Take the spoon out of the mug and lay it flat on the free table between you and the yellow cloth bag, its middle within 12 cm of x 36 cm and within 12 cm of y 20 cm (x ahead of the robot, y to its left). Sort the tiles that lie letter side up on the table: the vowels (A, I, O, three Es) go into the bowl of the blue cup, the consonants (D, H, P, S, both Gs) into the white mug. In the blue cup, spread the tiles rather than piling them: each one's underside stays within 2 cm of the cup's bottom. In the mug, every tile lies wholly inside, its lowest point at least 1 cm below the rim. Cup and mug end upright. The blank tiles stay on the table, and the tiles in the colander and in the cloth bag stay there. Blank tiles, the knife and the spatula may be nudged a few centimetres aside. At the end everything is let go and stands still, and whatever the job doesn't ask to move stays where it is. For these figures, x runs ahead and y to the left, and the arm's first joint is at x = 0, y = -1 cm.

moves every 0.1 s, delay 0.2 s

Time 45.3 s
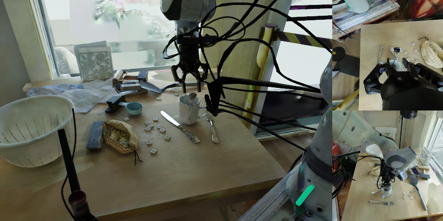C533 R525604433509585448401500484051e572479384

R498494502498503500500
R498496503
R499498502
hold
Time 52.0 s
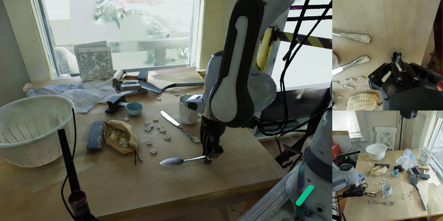C533 R534639382495600497521498402020e569472366

R500499503502497502490
R500499503502497502490
R501499502502497501490
R502500501
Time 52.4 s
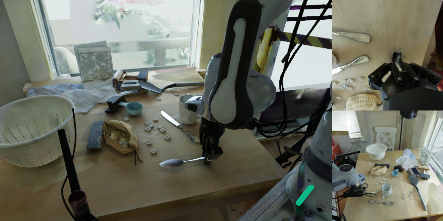C533 R534640382494600497522498402020e568473368

R503500500
R504500499
R503499499
R502499499
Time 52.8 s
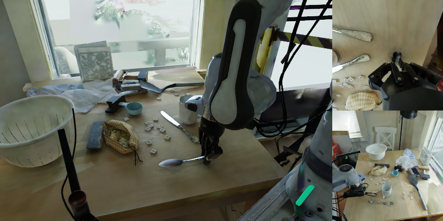C533 R533640383493600498524500403020e568473368

hold
hold
hold
hold
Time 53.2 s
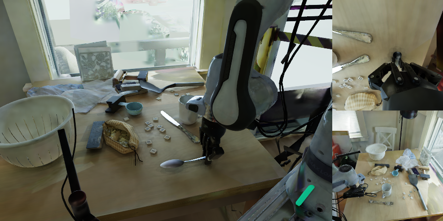C533 R534640382494600498524500403020e567473368

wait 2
R500502500
R500505500
R500505500
R500508499
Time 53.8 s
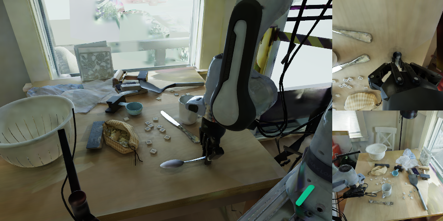C533 R534640382494600499525500403020e567473368

R500511499
R500510499
R500512499
R499513499
